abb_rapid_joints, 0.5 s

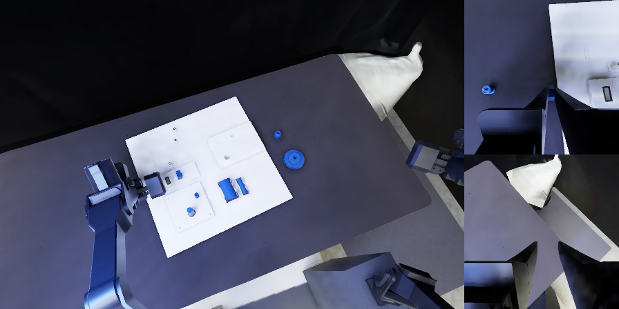R joints -40 66 60 -49 0 0, 228 -442 188, 44 -37 -82, -64 -77 0, 28. L joints 5 112 75 -24 2 4, 465 283 46, 49 0 -87, 0 -100 1, 7. Camera 172 98 799, 36 -13 -92, -35 -94 0
T_ROB_R: MoveAbsJ [-39.9,65.6,59.7,-49.0,-0.1,0.0], vmax, fine, tool0;
T_ROB_R: g_MoveTo 27.8;
T_ROB_L: MoveAbsJ [5.1,111.9,74.9,-24.1,2.5,4.2], vmax, fine, tool0;
T_ROB_L: g_MoveTo 6.5;

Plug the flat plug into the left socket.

T_ROB_R: g_MoveTo 28.2;
T_ROB_L: MoveAbsJ [-10.4,111.4,76.9,-26.8,-7.4,-13.4], vmax, fine, tool0;
T_ROB_L: g_MoveTo 1.9;
